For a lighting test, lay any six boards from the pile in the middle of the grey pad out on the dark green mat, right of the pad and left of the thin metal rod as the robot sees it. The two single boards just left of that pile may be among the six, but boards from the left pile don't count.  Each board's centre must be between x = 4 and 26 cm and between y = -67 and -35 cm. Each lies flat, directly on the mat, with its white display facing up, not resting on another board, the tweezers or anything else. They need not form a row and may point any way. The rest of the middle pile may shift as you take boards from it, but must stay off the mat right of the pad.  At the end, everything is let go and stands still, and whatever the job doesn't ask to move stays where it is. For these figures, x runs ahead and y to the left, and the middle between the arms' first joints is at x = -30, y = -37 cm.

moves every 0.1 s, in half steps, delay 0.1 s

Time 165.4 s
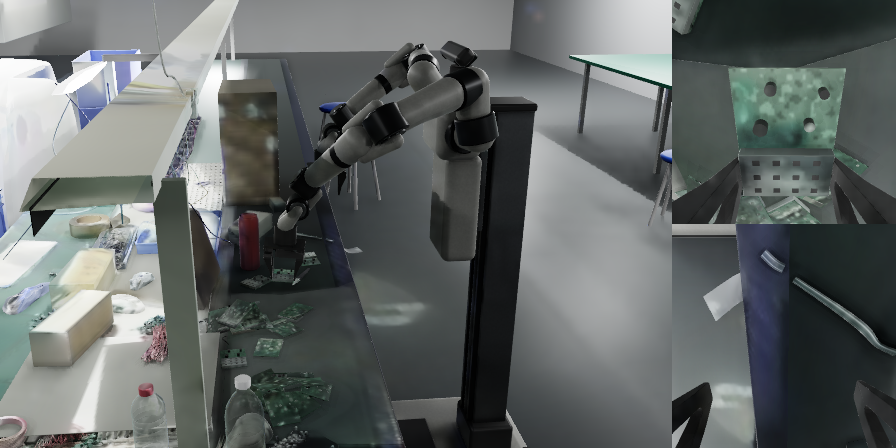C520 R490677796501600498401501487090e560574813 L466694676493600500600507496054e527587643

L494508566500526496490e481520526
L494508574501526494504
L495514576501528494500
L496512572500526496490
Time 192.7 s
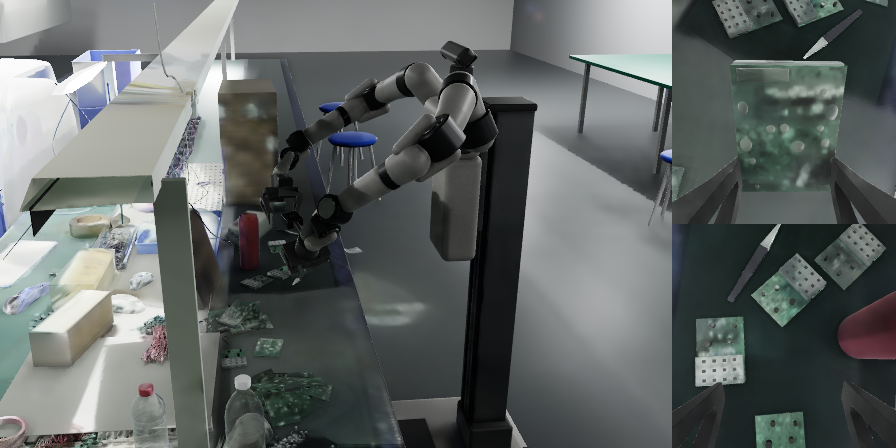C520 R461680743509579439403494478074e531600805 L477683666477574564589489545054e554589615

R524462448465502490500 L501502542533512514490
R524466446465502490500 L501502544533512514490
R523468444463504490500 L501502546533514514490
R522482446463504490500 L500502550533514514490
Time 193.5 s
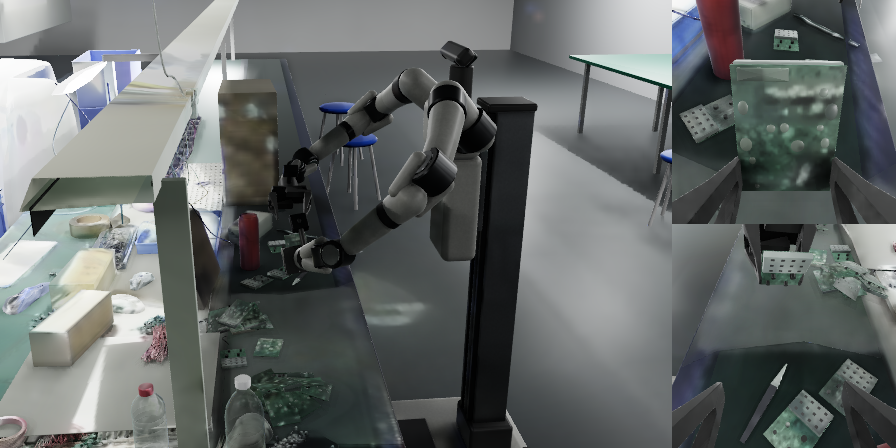C520 R470671720514536408401496484074e532611805 L476682683479533592597493524054e550609616

R516500447465504492500 L504500549531512512490
R512502465477502493500 L504500535521508508490
R509502471483502494500 L501498528517508506490e499546512
R507498473482502496500 L497496524517508508490
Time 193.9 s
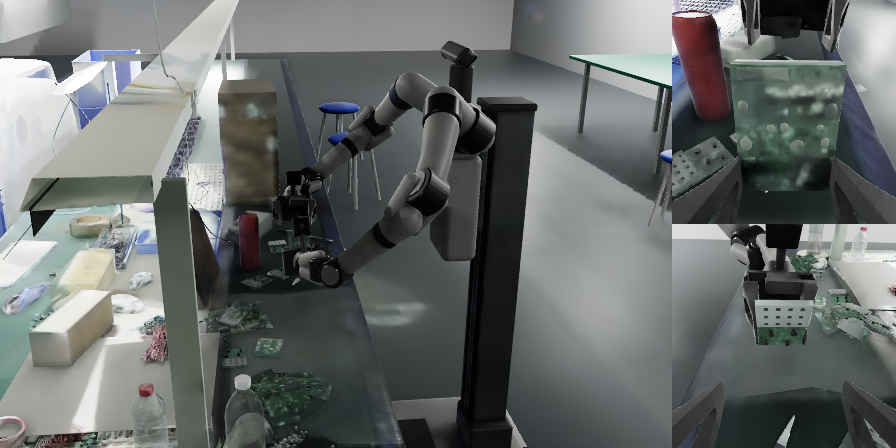C520 R473671712514518403401498486074e532620803 L476681689483517597598495518054e548619619

R505496472482502496500 L503500525517506508490
R509500477485502494500 L509504523514506504490
R506502485489500495500 L504500517510504503490
R501500488492500497500 L497494510509504505490
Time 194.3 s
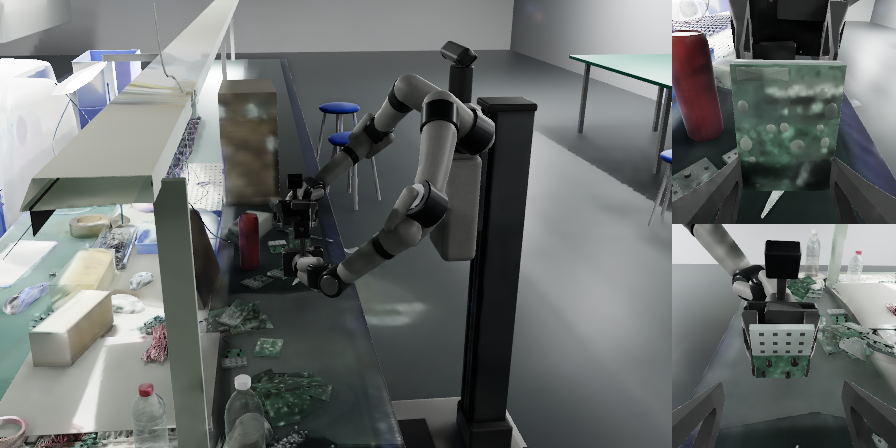C520 R474670708513508401401499487074e532625801 L476682693486508599599497514054e548626622

R501498488492500499500 L497494510507504505490
R503496488492500497500 L503498512507504505490
R505500489492500497500 L503498512507504505490
R505500489492500497500 L501498510507502505490
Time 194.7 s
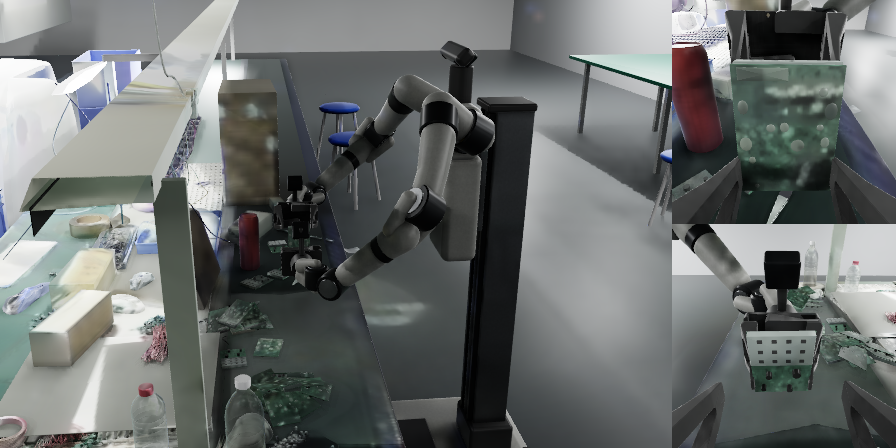C520 R474670706512504401401498488074e532627800 L476682695488504599599499512054e547628623

R505500491492500497500 L501496510508502503490
R503498494 L501496506506502503490
L502496504
hold
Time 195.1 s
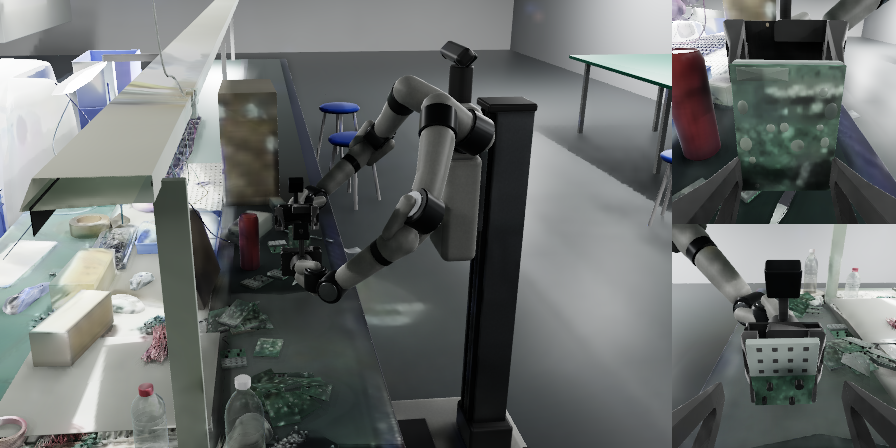C520 R475670704512501401401499488074e532630798 L476682696489501599599500511054e547630624

hold
R501500488492500499500
R503500478488498499500
R507502471486498498500
R507500471490498499500
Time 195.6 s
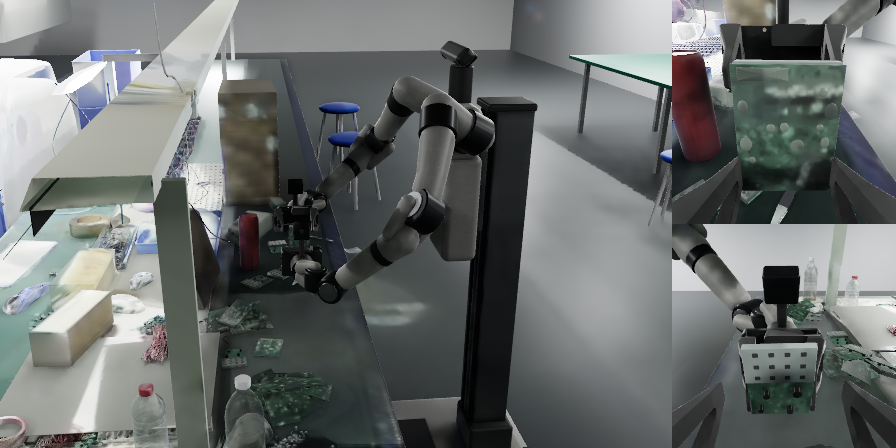C520 R475670701513494401401498488074e532632797 L476681696489500599599500511054e547630624

R504500478494498499500
R504500482
R504502486
R504502486498500500500
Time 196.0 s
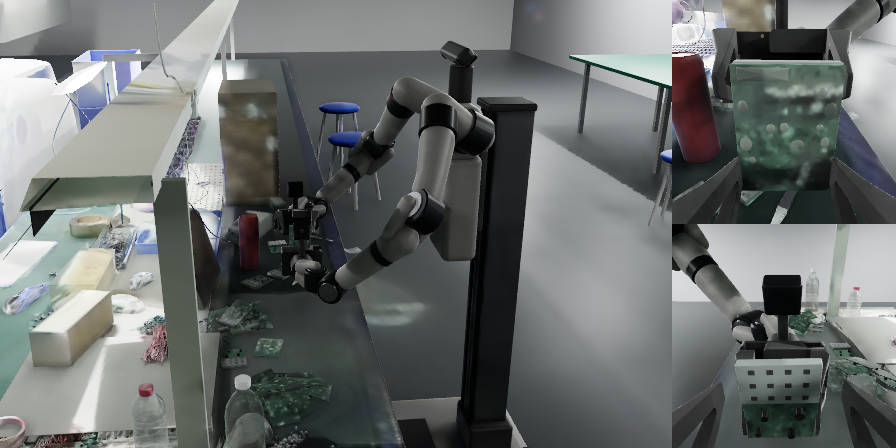C520 R476669698513491401401498487074e532635794 L476681696489500599599501511054e547630624

R501502490
R503504490
R501502492
R503502490
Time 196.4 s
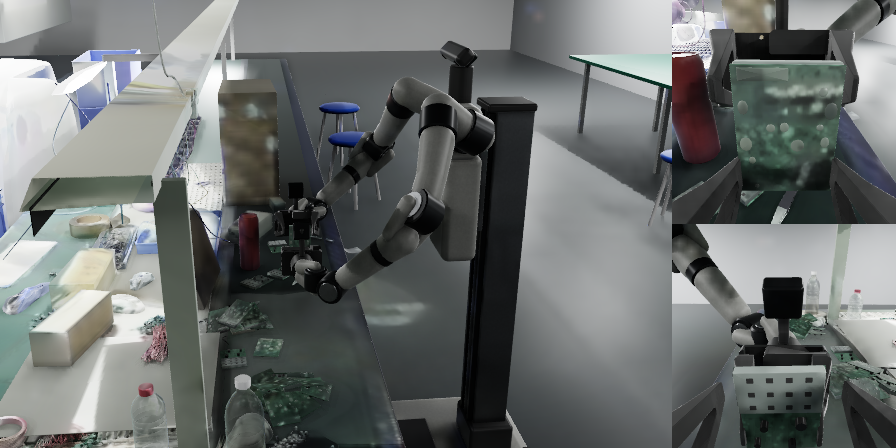C520 R476669696513490401401498487074e531636793 L476681696489500599599501511054e547630624

R503502490
R501502490
R503502492502500498473
R502502496502500498473
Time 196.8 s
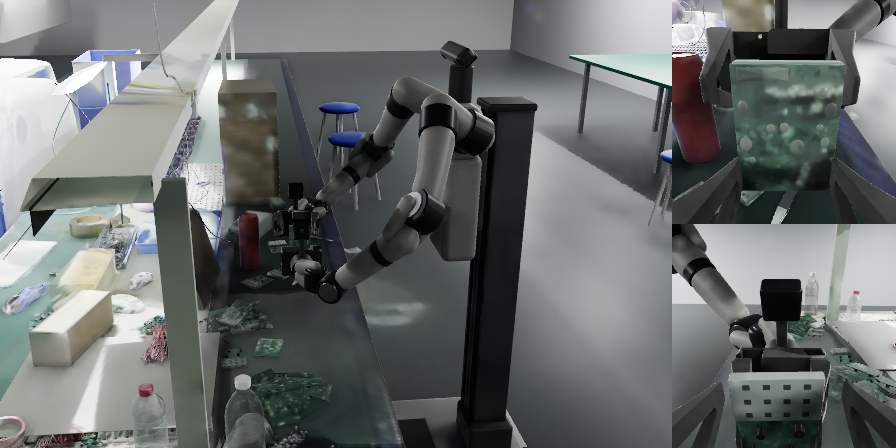C520 R475669695512489401401498488062e531636793 L476681696489500599599501511054e547630624

R502506498502500498486 L500500500500500500504
R500504500502500500493 L502500502500500500490
R502504500502500500493 L502500502500500500493
R502504500502500498493 L500500500500500500493
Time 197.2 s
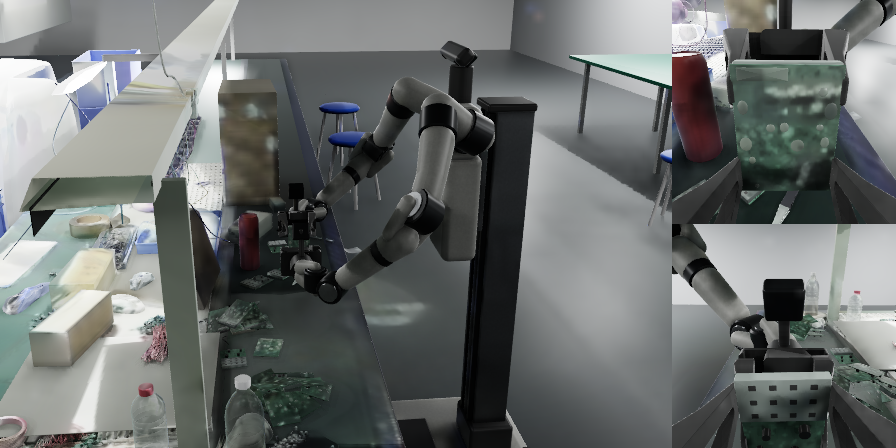C520 R476669694513489401401498487054e531636793 L475681695488500599599501512054e547630624

L500500500500500500493
hold
hold
hold
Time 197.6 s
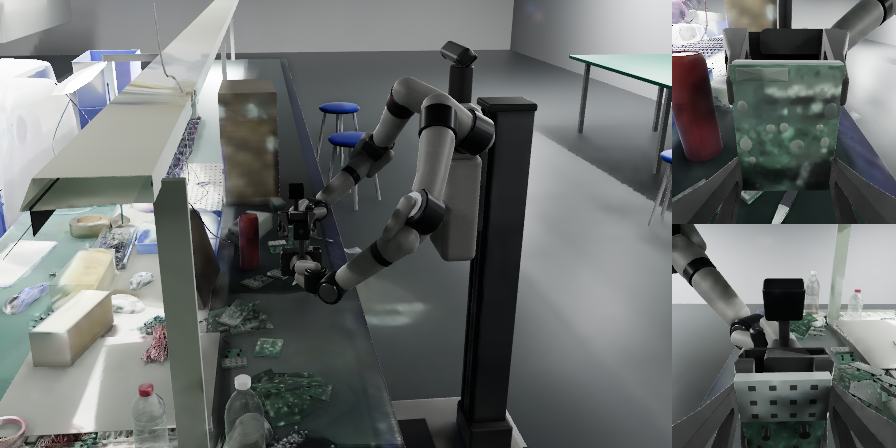C520 R476669694513490401401499487054e531636793 L476681695488500599599500512054e547630624

L500498502500500500519
L500498502500500500519
L500500500500502500513
hold
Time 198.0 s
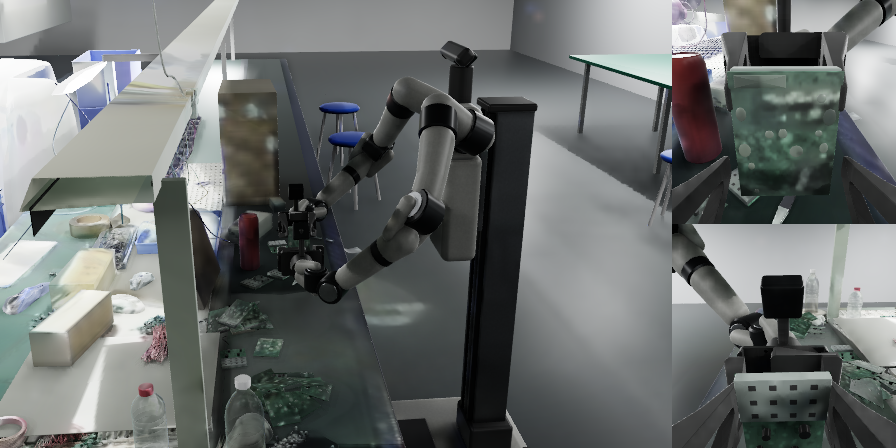C520 R476670694512490401401499488054e531636793 L476681696489500599599501511071e547630624

hold
L500504496
L500504496
R497504522504500502490 L501502476
R497508542508498503490 L503502456496500500500
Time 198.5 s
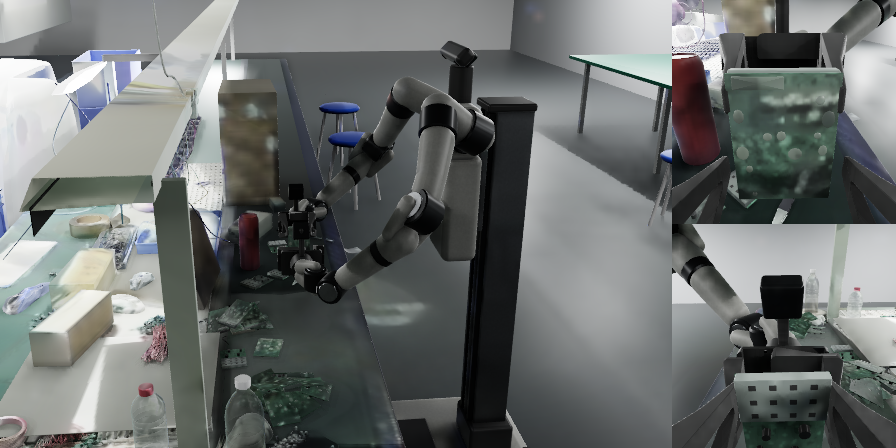C520 R476670695513491401401499487054e531635794 L476681696490500600600501510072e547630624

R500516552522498504504 L498504433486498500500
R496514550531498508500 L495508423476500499500
R494506532523498509490 L494504445480500500500
R498510532523498507490 L490500450476502499500
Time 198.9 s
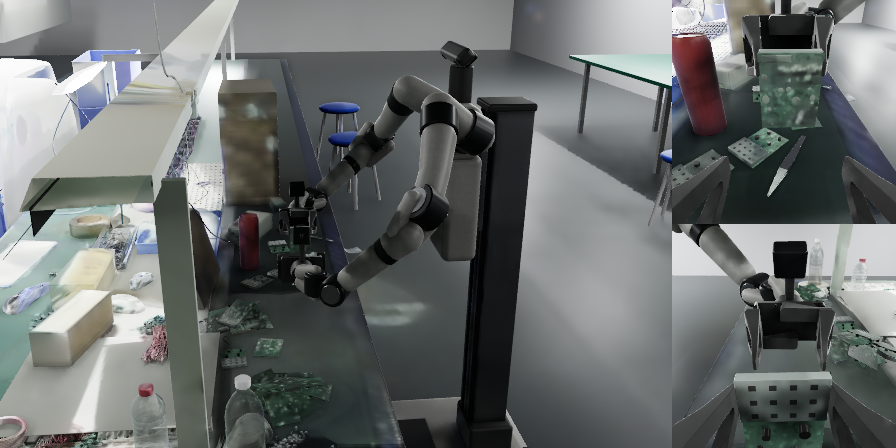C520 R475673705514508401401497486054e532628799 L476682683489510599599502511072e548625621

R504520539533498508504 L492508449470504499500
R504524553539498509500 L487506434464502500500
R493518558539500511490 L484506428462500500500
R496516554539498511490 L484506430464500498500
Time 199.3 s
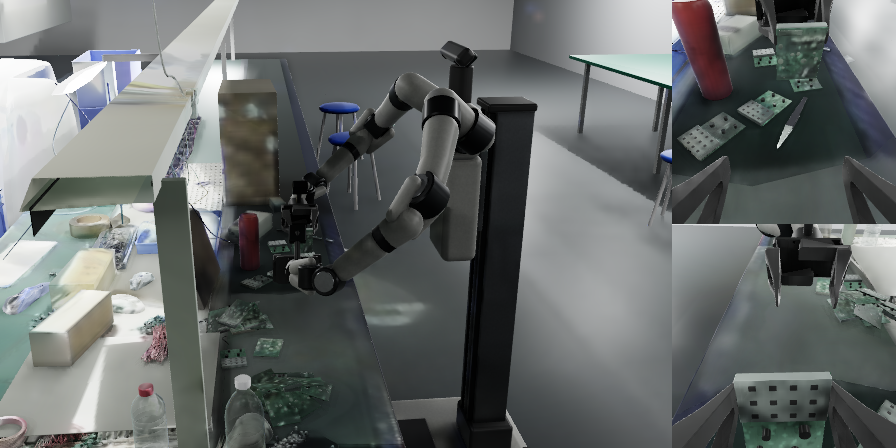C520 R476678714514532407401497484054e533618803 L475684672492533594600503507072e548617618

R502520551539496509504 L484506432464502498500
R500518550539498509500 L486508432464502500500
R496516552537498510490 L487506434464502500500
R498516552537498510490 L488506432464500498500
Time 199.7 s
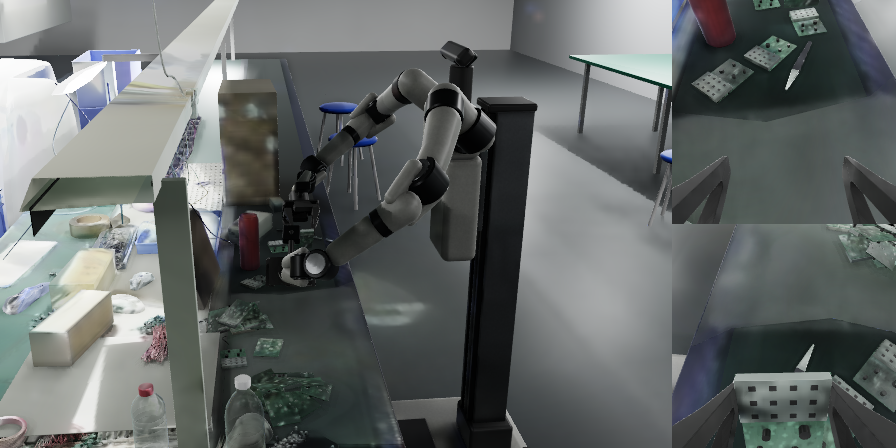C520 R478683724514558420402496480054e534608806 L472687659495555583600503504072e547609617

R498520552539498509504 L486506432464500500500
R500518550539496509500 L484504432464502500500
R496516550537496510490 L486506432464502500500
R498516552537498510490 L485504434464502500500e500482498
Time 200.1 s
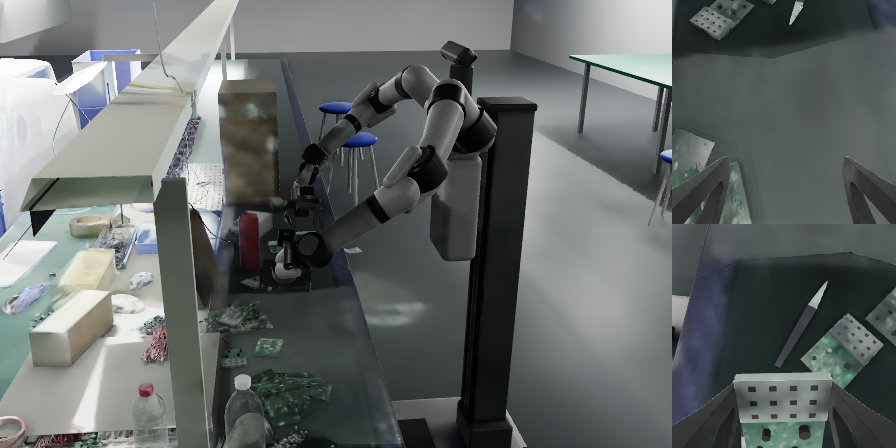C520 R478688735512578439403497477054e535601807 L470688645496575566600503502072e546604617

R498518552537498510504 L485504438464502500500e498484500
R498516550537498510500 L485502440466502500500
R496514550537498510490 L489506436466502498500
R498514550537496510490 L485504436466502500500
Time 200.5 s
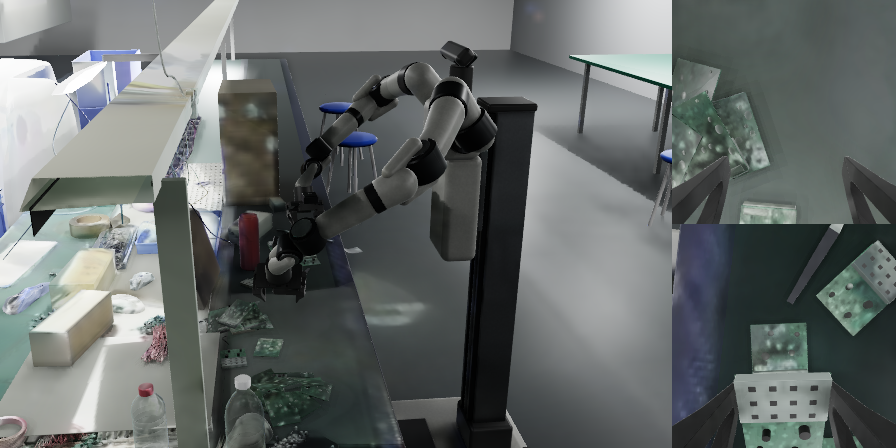C520 R479693746508593463403498475054e536596807 L468690631498589546600503499072e545600618

R498516550537496510504 L485504440464502500500
R499520544535496508500 L485504440464502500500
R499522540536496506490 L483502438466502502500
R499534524526496505490 L483502436466502502500
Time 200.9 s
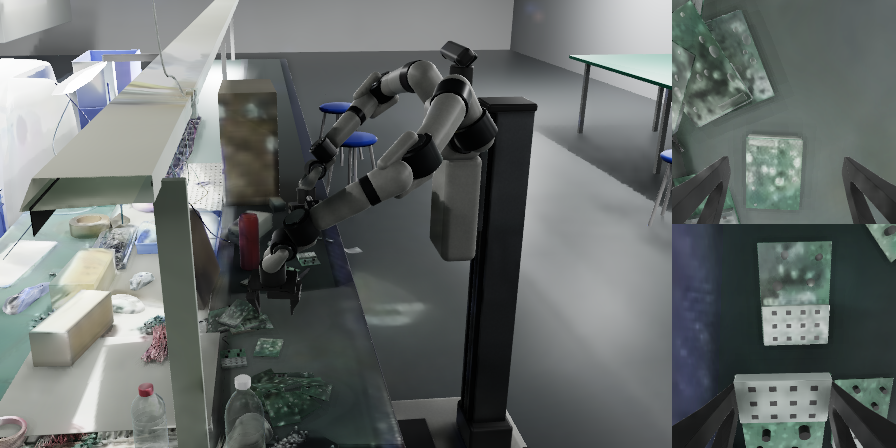C520 R479698758502599490404499473054e535595806 L466692618499598522600501496072e543598620

R499544512516496504504 L483504436464502500500
R500532502506498503500 L488502466480502500500
R504526502502500500490 L487506476484502502500
R500522498 L490512467480502502500
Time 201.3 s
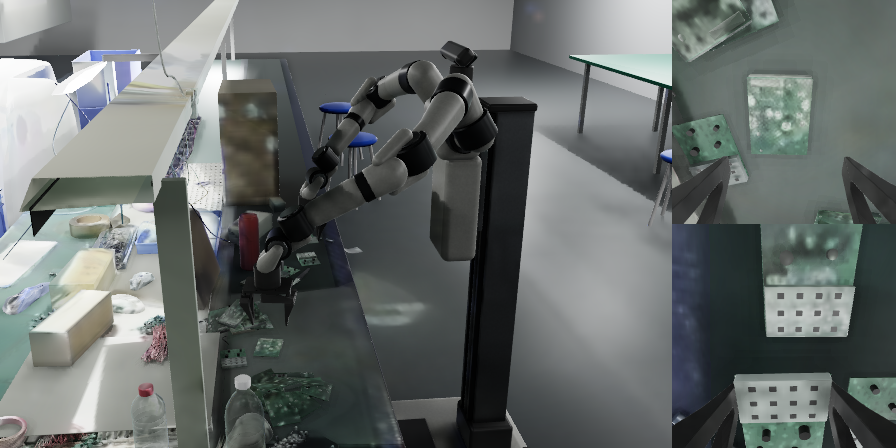C520 R479703759501600496404500471054e533598805 L464693609500600504600500494072e540598622

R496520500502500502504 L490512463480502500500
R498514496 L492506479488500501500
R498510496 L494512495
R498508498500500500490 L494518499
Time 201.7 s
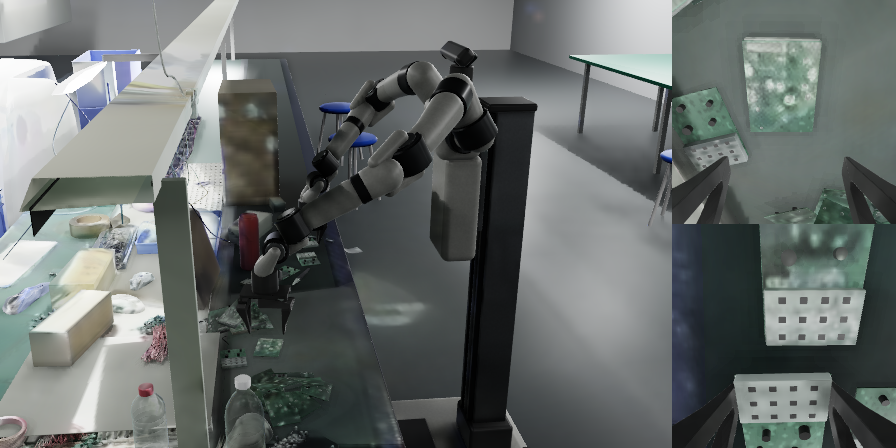C520 R479706759500600497404499471054e532600804 L463695604500600495600500494072e538599623

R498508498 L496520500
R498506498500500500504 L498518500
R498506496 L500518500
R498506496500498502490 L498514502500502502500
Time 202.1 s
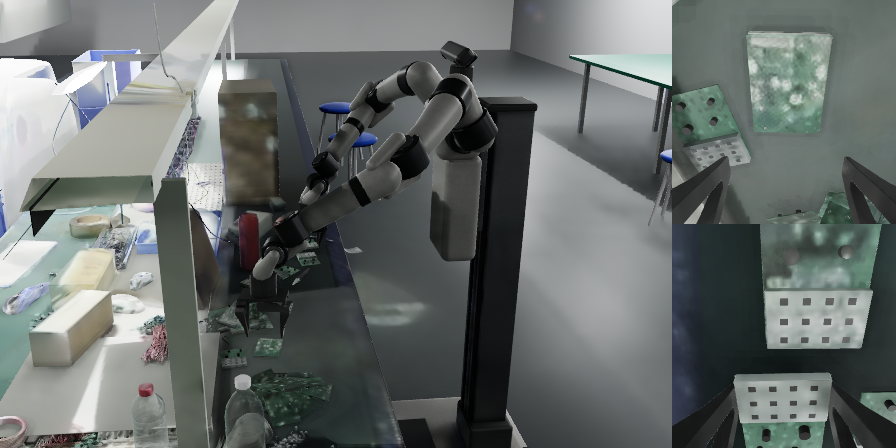C520 R479707760501600497404500472054e532600804 L462697603500600494600500494072e537600624

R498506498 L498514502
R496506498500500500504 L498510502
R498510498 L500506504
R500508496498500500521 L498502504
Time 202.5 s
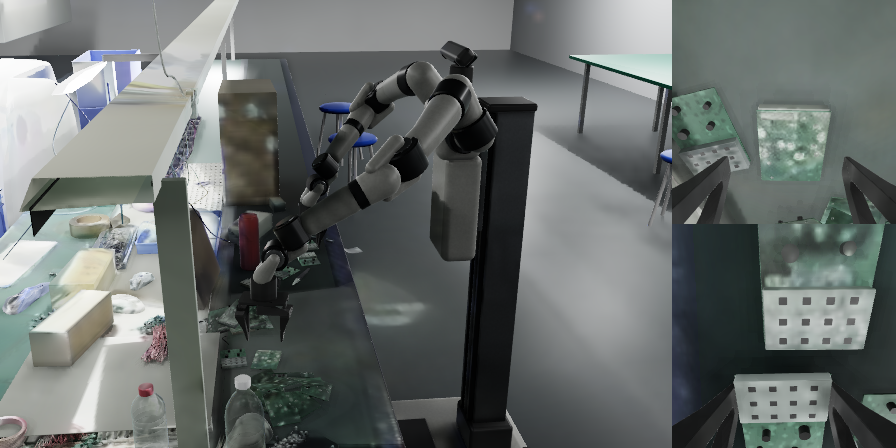C520 R479709760501600498404500472054e532601804 L462699603499600493600500494072e537601624

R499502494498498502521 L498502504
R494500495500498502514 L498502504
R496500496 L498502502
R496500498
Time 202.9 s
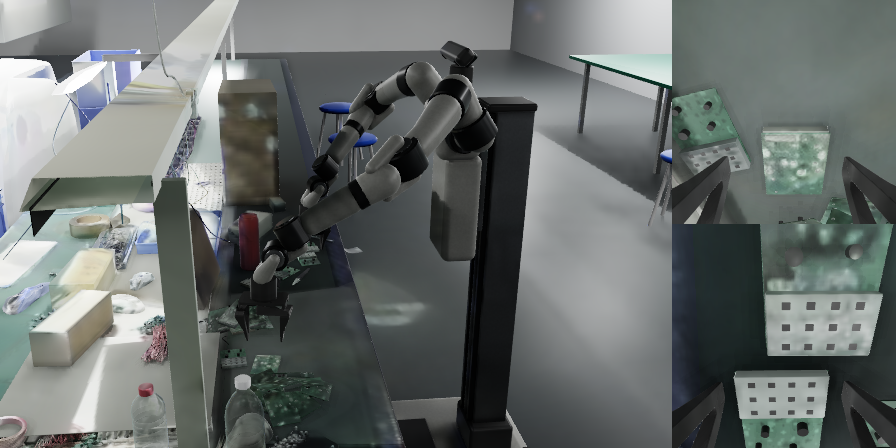C520 R479709760501600497404500472074e532601804 L462699603499600493600501494072e537601625

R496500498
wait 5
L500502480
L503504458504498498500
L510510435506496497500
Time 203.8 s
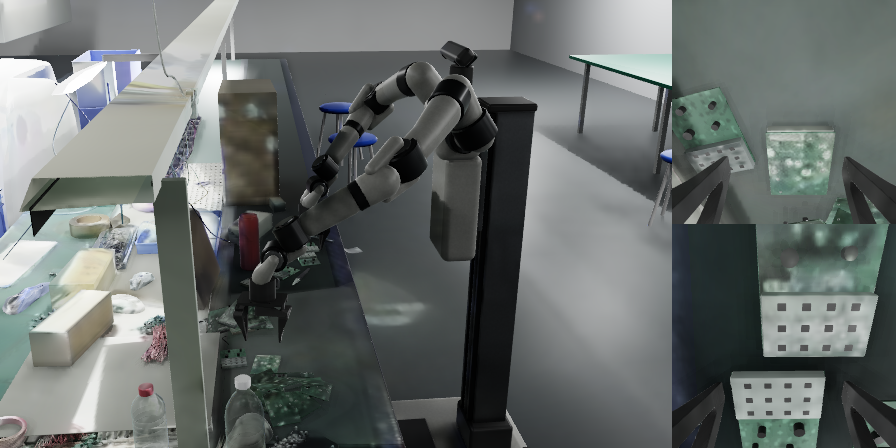C520 R479709760500600497404499471074e531602803 L460698600497600495600503493072e535603625

L514514431505498494500
L518522462505498494500
L516526498505500494500
L511530493503500494500
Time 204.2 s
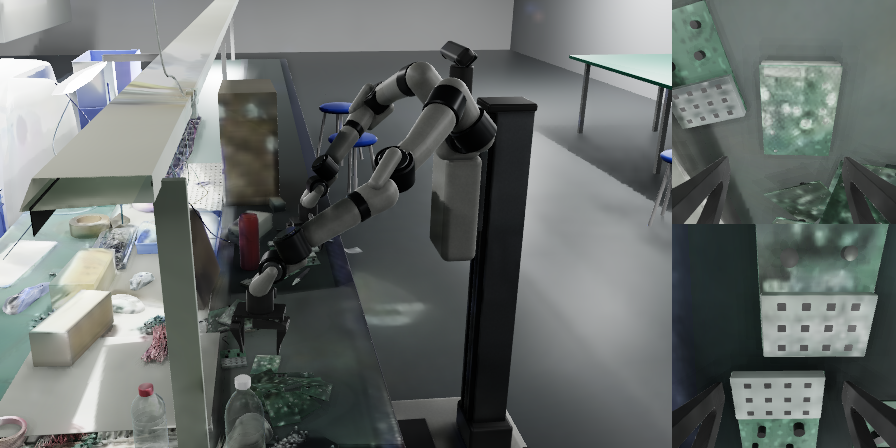C520 R479709760500600497404499471074e531602803 L462701589499600498600501495072e533610627

L500526482502500498500
L512528485
L524544501503502492500
L509536505503502494500
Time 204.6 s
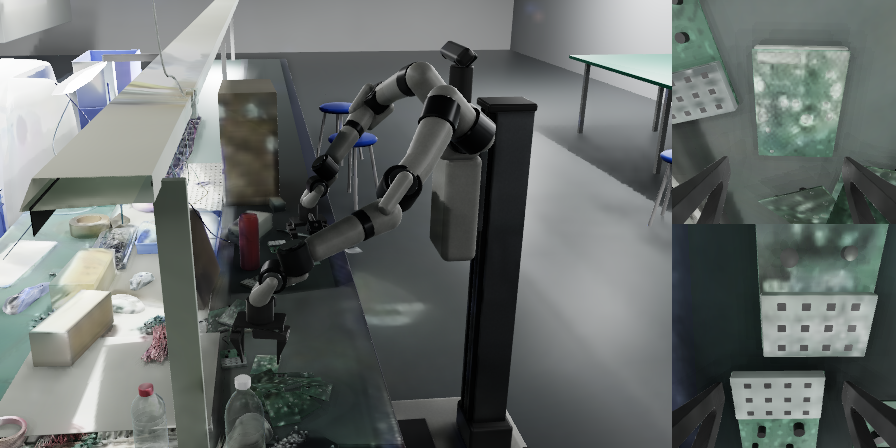C520 R479709760500600497404499471074e531602803 L463705585499600499600501496072e534620626

L499524508
L496522516
L497516510
L502510504500500500500
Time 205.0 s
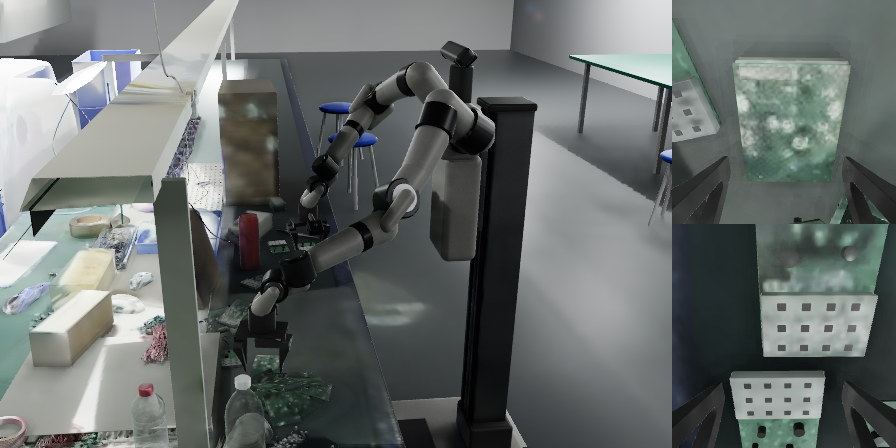C520 R479709760500600497404499471074e531602803 L463708587499600499600501495072e534626629

hold
hold
hold
L496496498
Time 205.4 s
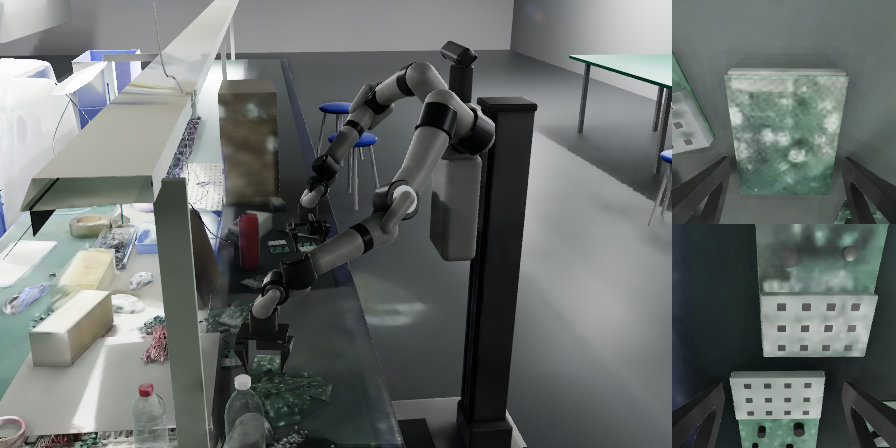C520 R479709760500600497404499471074e531602803 L463709587499600499600501495072e534627630

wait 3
L498500498500500500475
L498500500500500500475
L500498500500500500487
L500500502500500500493
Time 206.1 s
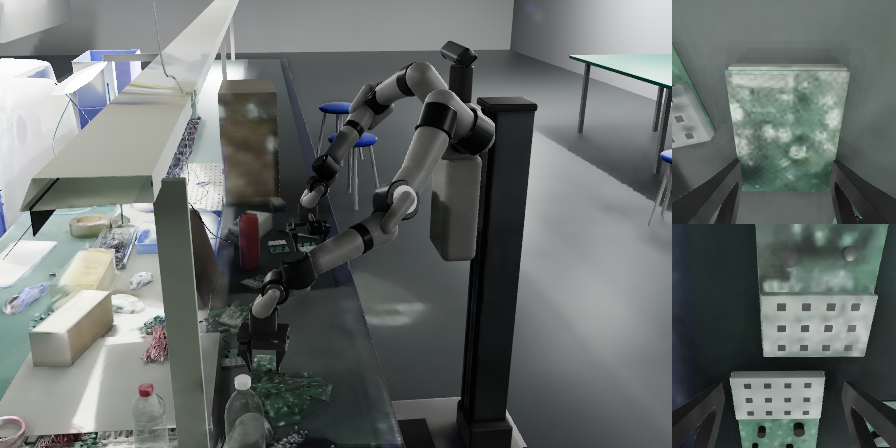C520 R479709760500600497404499471074e531602803 L463709586499600498600501496054e534627630

L500502500500500498493
L502502500500500498493
L500484502
L500468496
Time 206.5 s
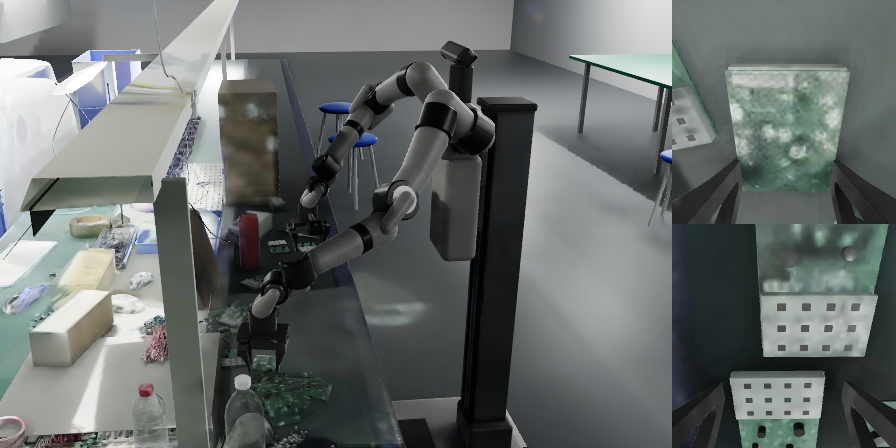C520 R479709760500600497404499471074e531602803 L463709587499600499600501496054e532623630

L504476500
L497450510e462394518
L497434528e455380539
L492424555
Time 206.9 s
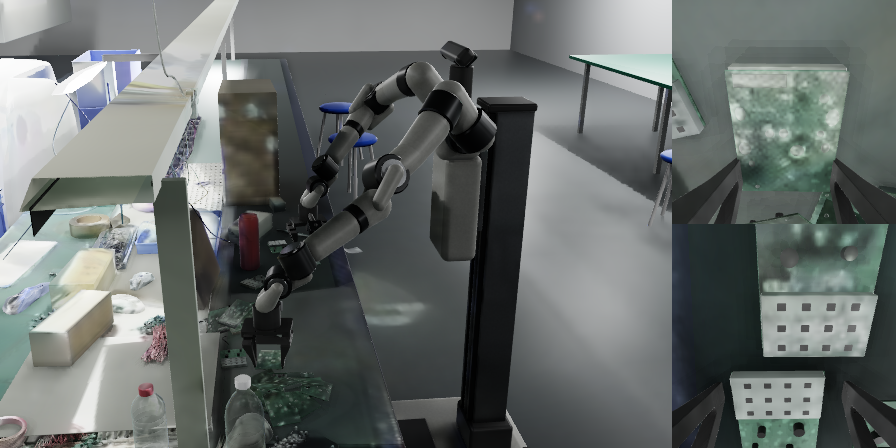C520 R479709760500600497404499471074e531602803 L467704589503600499600497497054e526608633

L483424564499504506490
L487454539e476448552
L493482511e486492531
L496498500500498502504
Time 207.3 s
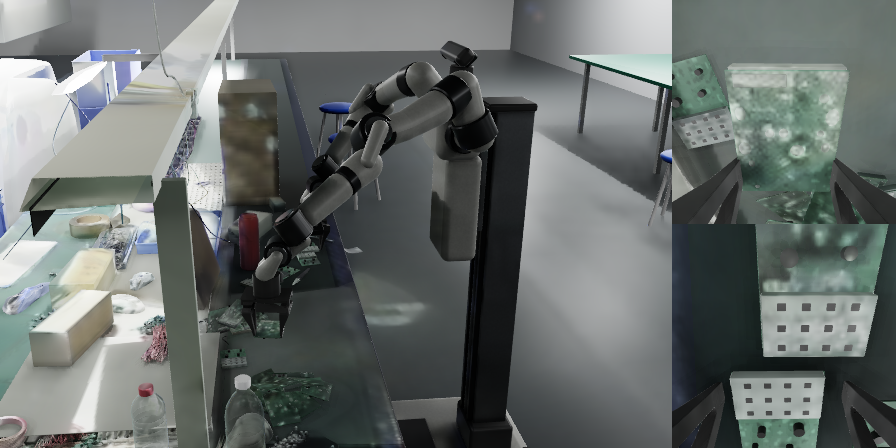C520 R479709760500600497404499471074e531602803 L464692597499600498600501495054e521593641

L502502498
L504502498500498500490
L504502498
hold
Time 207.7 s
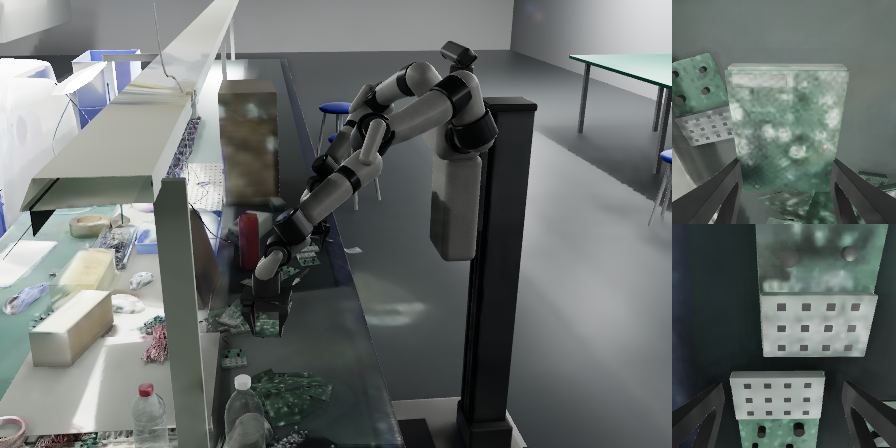C520 R479709760500600497404499471074e531602803 L464693597499600498600501495054e521593642

L500500500500500500504
hold
L496498498500500500490e500502498
L489494491500498504490e503504494
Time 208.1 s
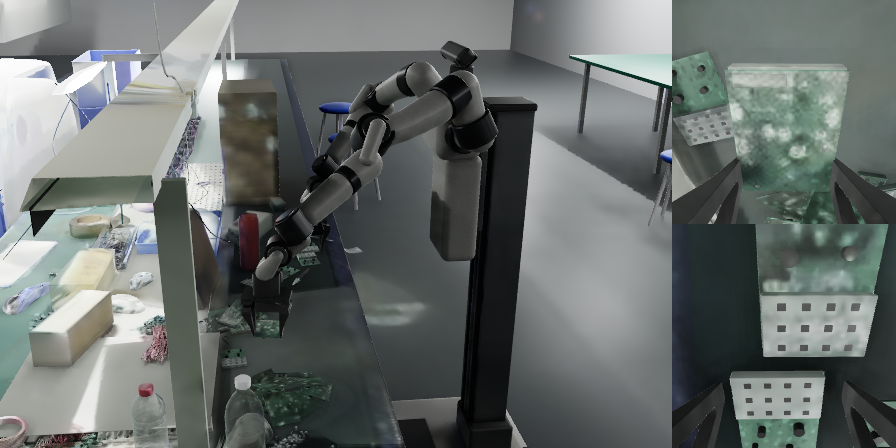C520 R479709760500600497404499471074e531602803 L464693597499600498600501495054e521593641

L478486481501496508490e508508487
L473478469501494512504e512512479
L468474462500494514500e515516472
L464470462502494516490e520520468
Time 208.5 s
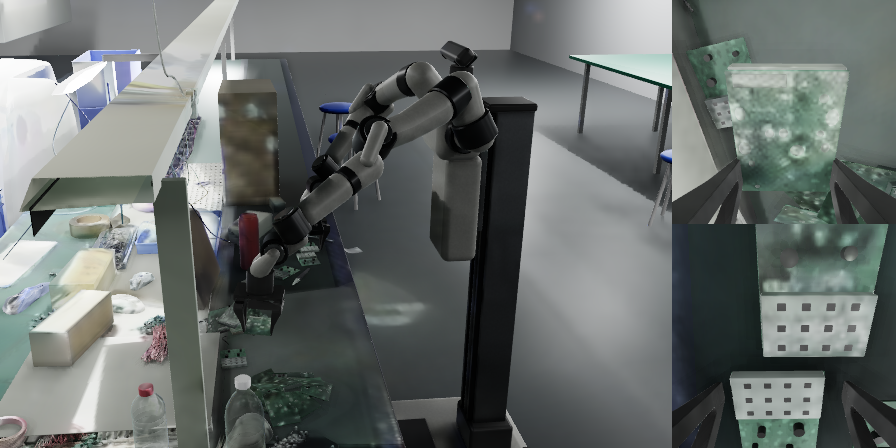C520 R479709760500600497404499471074e531602803 L457688593489599499599511499054e523595638

L461466467506494517490e524522463
L465464472508496517490e529522461
L470464480510498517504e533522459
L476468495513500514500e537522458
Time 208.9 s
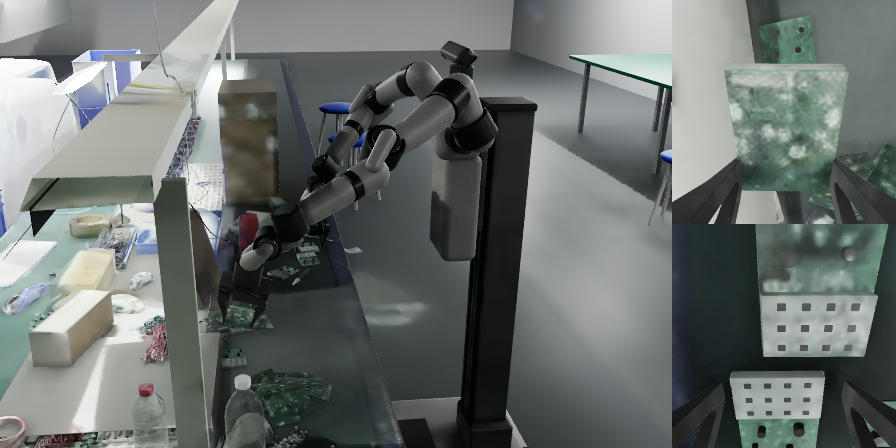C520 R479709760500600497404499471074e531602803 L447680589474597505597525502054e528599631

L483470510515504512490e539520458
L491476527519506510490e541518458
L503486543523508507490e545518461
L515494558526510501504e545516461
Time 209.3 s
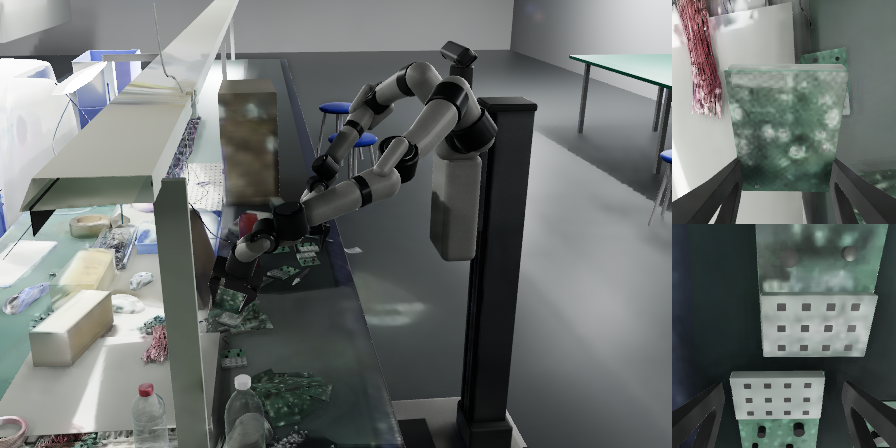C520 R479709760500600497404499471074e531602803 L443673596466592521594534503054e535602623

L528500570529512497500e546514465
L539504581531512495490e546510467
L551508584531512492490e546506469
L559508585532512488490e543506473
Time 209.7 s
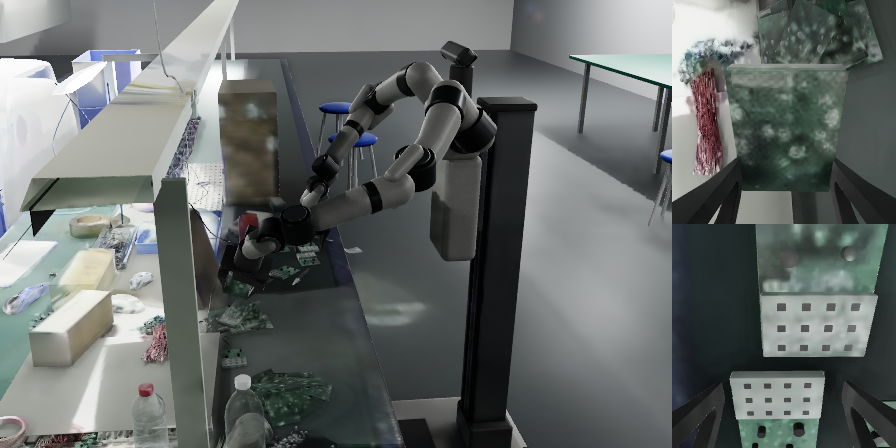C520 R479709760500600497404499471074e531602803 L449672614470585544595533503054e544604617

L563506584532512486504e541504479
L565508582532510484500e536502482
L564506574530508483490e532500484
L559504563526508485490e528498487
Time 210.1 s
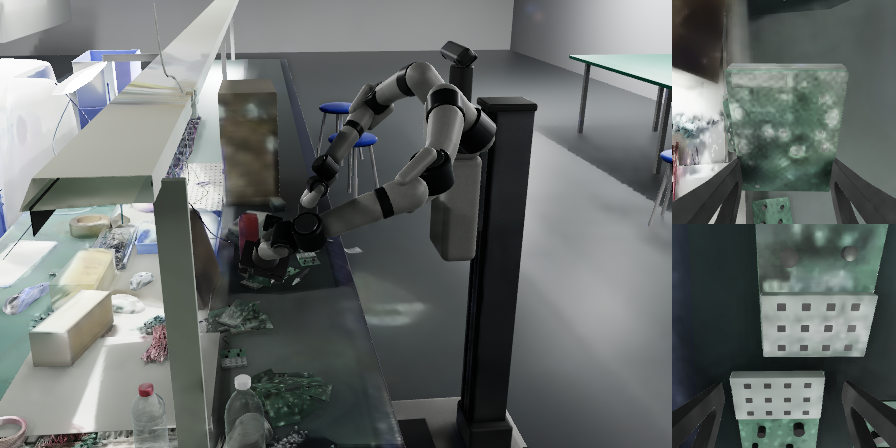C520 R479709760500600497404499471074e531602803 L460673631481574564597523503054e551605613

L551500550521506488490e523498491
L538500537515504490504e517498492
L526502523509504493500e511500495
L515502510502504496490e504500498
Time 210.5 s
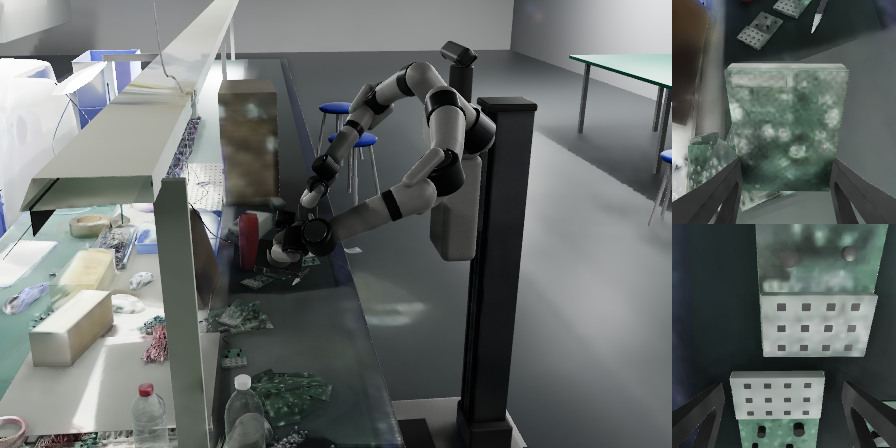C520 R479709760500600497404499471074e531602803 L467672639486567573598517503054e555604611

L509502505
L507502505
L507502505500502498504
L507502505
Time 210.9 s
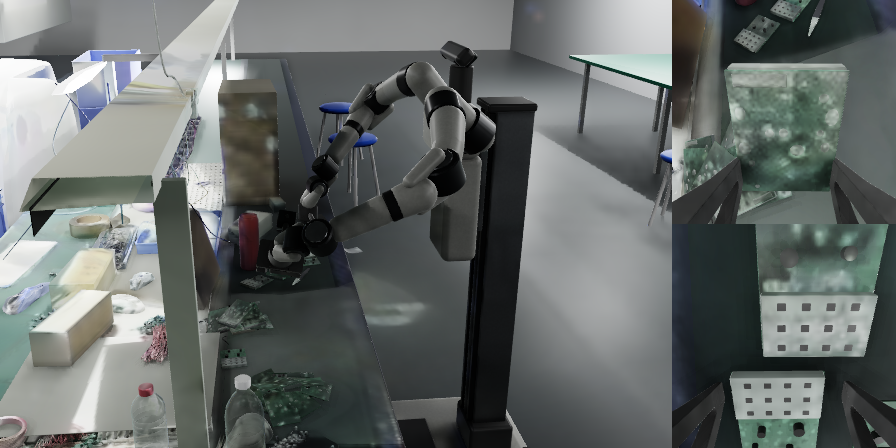C520 R479709760500600497404499471074e531602803 L467672639487567573599517502054e555604611

L504502502500502498490
hold
hold
L500500500500500500504
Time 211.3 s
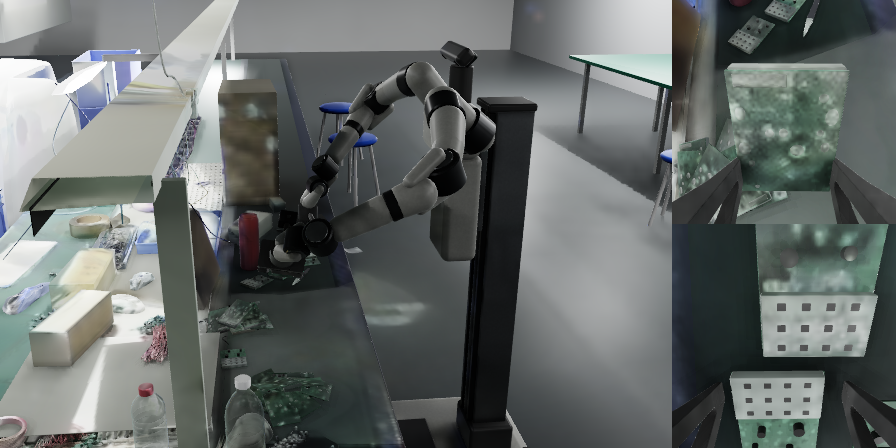C520 R479709760500600497404499471074e531602804 L468672639489567573599516501054e555604611

hold
R500476498 L499502508504498500490
R500452498 L500502516508498501490
R498442482484502496500 L503506527510500499490
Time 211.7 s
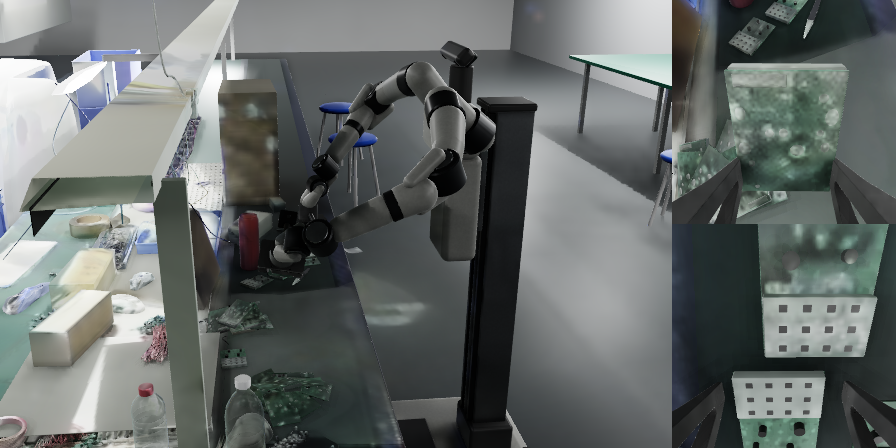C520 R479706758500600497405499470074e532600804 L468673640488566574599515502054e555605611

R495446471472506495500 L506506535512500499504
R498456464467504492500 L505506547516500500500
R503466460465504492500 L506508551518500498490
R501470458465504492500 L506510555518500498490
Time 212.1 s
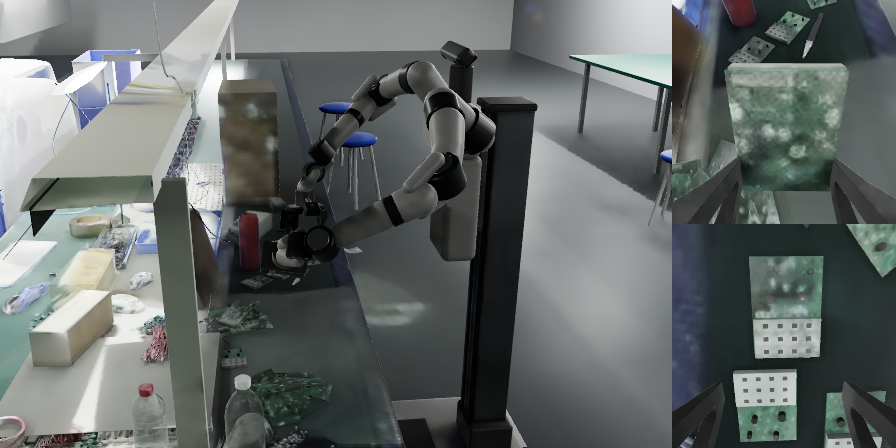C520 R477695750504596474404497473074e535596807 L470674647489558580599513504054e555607611

R503472460465504492500 L506508557520500498490
R501470458465506492500 L505506559520500498504
R499470460465506492500 L508508557520500500500
R499470458465504492500 L507508559520500500490
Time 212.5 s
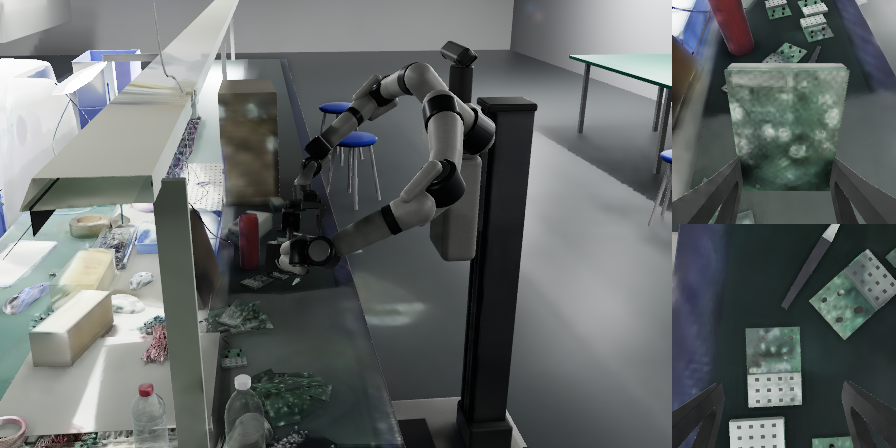C520 R477688740509586450403495475074e536597808 L471676658489548587599511506054e555612612

R499470460465504490500 L508508557520500498490
R501470458463504490500 L508506557522500499490
R501470458463504490500 L506504557522500501490
R503470454463504490500 L505506559520500500504
